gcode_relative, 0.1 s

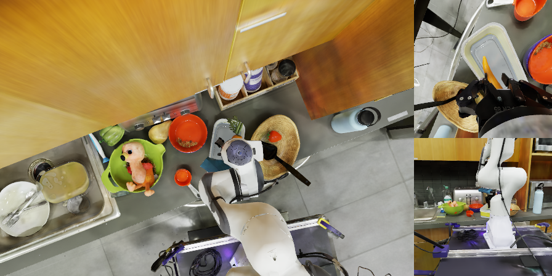R 392 7 62, 1 -1 -100, 80 60 0, 46. Camera 406 91 1446, 4 -1 -100, -22 -98 0

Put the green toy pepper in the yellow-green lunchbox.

G91 G1 X1.2 Y3.0 Z0.6 A0.0 B0.0 C0.0 S45.5
